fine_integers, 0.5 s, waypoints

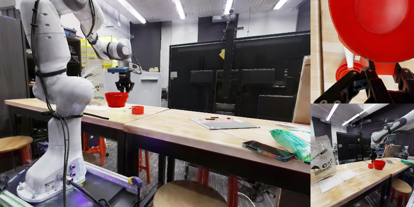R 463 60 127, 1 -1 -100, -2 100 -1, 31. Camera -393 -570 227, 89 43 -14, 43 -90 3
46336,5961,12723,-331,31284,-95,3063

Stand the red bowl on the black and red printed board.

50220,-15477,14085,-8608,30175,-14,15
